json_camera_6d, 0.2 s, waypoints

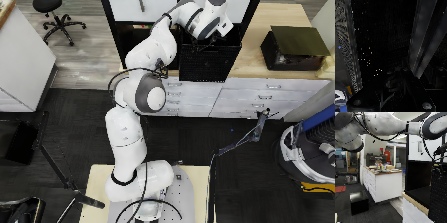R 242 -414 981, 18 -1 98, 3 -100 -2, 27. Camera 1047, 0 -45 -89
{"arm": {"position": [0.242, -0.414, 0.981], "rotation": [-0.983, -0.030, 0.183, 0.027, -0.999, -0.019], "gripper": 0.027}}

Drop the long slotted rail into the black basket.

{"arm": {"position": [0.242, -0.413, 0.976], "rotation": [-0.984, -0.035, 0.177, 0.032, -0.999, -0.020], "gripper": 0.000}}
